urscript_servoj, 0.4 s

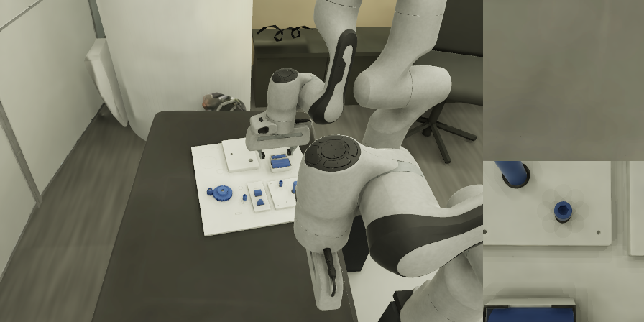R joints -87 12 66 -167 -45 169 -30, 319 -279 87, 2 5 -100, 99 16 3, 78. L joints -1 -37 -1 -160 1 119 44, 318 245 304, -6 3 -100, -1 -100 -3, 77. Camera 469 584 919, -3 -71 -71, -100 4 0
servoj([-1.5170, 0.2139, 1.1586, -2.9155, -0.7864, 2.9467, -0.5310]) # right
rq_move(0) # right
servoj([-0.0130, -0.6495, -0.0139, -2.7853, 0.0159, 2.0760, 0.7689]) # left
rq_move(2) # left

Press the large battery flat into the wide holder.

servoj([-2.3877, 0.5635, 2.0453, -2.9291, -0.8433, 2.4499, -0.4903]) # right
rq_move(1) # right
